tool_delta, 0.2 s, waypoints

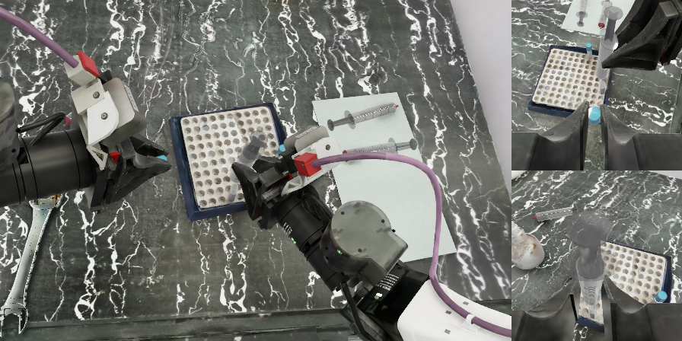R 67 537 252, -57 10 81, 82 4 57, 21. L -39 472 221, 87 27 41, 43 1 -90, 14. Camera 703, 13 90 41, 99 -14 0

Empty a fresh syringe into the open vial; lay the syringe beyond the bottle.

R485499502501495498479 L500500500500500500486
